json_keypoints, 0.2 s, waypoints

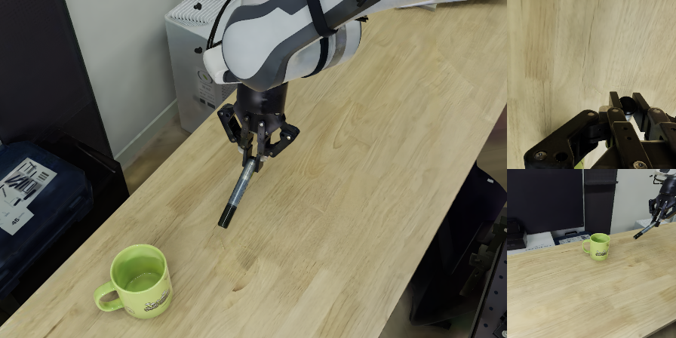R 576 -150 147, -2 23 -97, -100 -5 1, 19. Camera 294 363 862, 30 -55 -78, -88 -48 0
{"arm": {"points": [577.7, -178.4, 263.2, 595.3, -149.5, 146.4, 556.1, -151.4, 146.7]}}

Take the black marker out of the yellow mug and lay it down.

{"arm": {"points": [569.5, -200.8, 231.3, 579.6, -158.9, 118.8, 559.4, -159.9, 118.5]}}
